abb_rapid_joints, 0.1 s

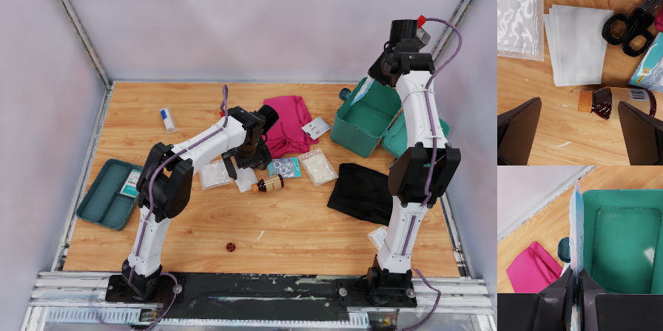R joints -2 121 127 -48 8 34, 557 -327 249, 73 -16 -67, -48 -81 -33, 4. L joints -39 122 104 -64 -12 -61, 335 40 77, 22 9 -97, 39 -92 0, 79. Camera -170 18 979, 50 2 -87, 2 -100 -1
T_ROB_R: MoveAbsJ [-1.7,120.9,127.4,-48.0,7.9,33.8], vmax, fine, tool0;
T_ROB_R: g_MoveTo 4.1;
T_ROB_L: MoveAbsJ [-38.9,122.3,103.5,-63.6,-12.4,-61.0], vmax, fine, tool0;
T_ROB_L: g_MoveTo 79.0;

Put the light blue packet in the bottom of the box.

T_ROB_R: MoveAbsJ [-1.6,121.3,127.0,-48.3,9.3,33.9], vmax, fine, tool0;
T_ROB_R: g_MoveTo 0.0;
T_ROB_L: MoveAbsJ [-38.8,121.8,103.0,-63.6,-12.4,-60.9], vmax, fine, tool0;
T_ROB_L: g_MoveTo 79.6;
